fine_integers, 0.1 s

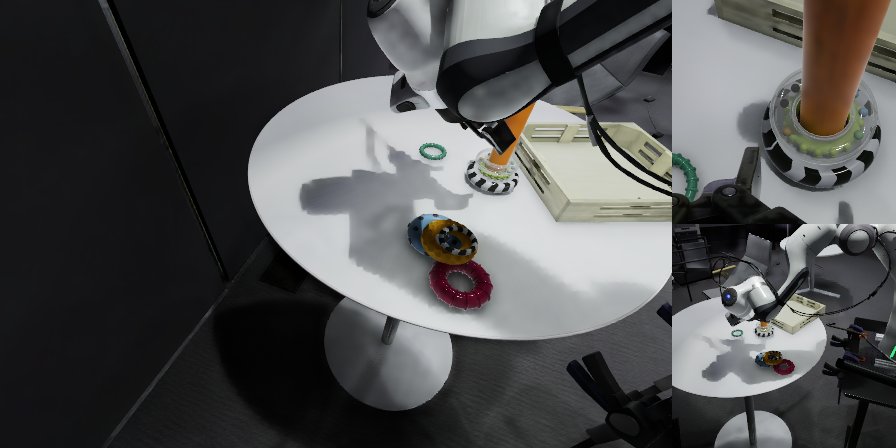R 640 53 123, -1 -71 -70, -100 0 1, 88. Camera 282 521 439, 62 -30 -72, -42 -91 1
63968,5251,12322,17544,-17532,7253,8759

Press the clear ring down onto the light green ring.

done
